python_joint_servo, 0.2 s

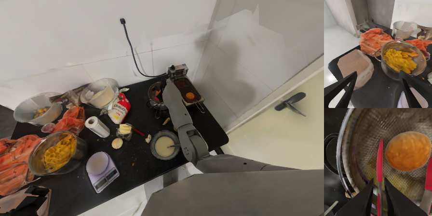R joints -26 10 -8 67 85 -51 78, 693 -149 109, 18 13 -98, 57 -82 0, 23. L joints -33 -1 40 -131 28 36 -17, 292 588 285, 64 64 -42, 71 -71 0, 89. Torso joints -123. Base. Head -20 58. Camera 178 36 834, 51 -19 -84, -34 -94 0
right.servo_j([-0.462, 0.167, -0.132, 1.164, 1.478, -0.897, 1.353])
right.gripper.move(0.023)
left.servo_j([-0.583, -0.017, 0.697, -2.281, 0.490, 0.633, -0.305])
left.gripper.move(0.089)
torso.move(-0.123)
base.move(0.000, 0.000, 0.000)
head.move(-0.348, 1.005)

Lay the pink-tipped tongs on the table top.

right.servo_j([-0.463, 0.166, -0.131, 1.164, 1.485, -0.900, 1.352])
right.gripper.move(0.008)
head.move(-0.348, 1.006)
